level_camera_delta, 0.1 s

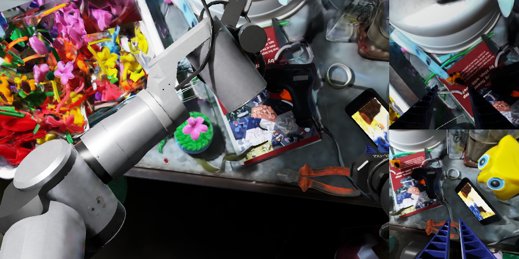R 294 896 128, -4 82 57, 100 0 6, 17. L 51 965 324, 8 90 42, 94 8 -34, 55. Camera 1062, 0 98 17, 100 0 0

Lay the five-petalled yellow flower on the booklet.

R500500500500500500501 L474452494497507503499
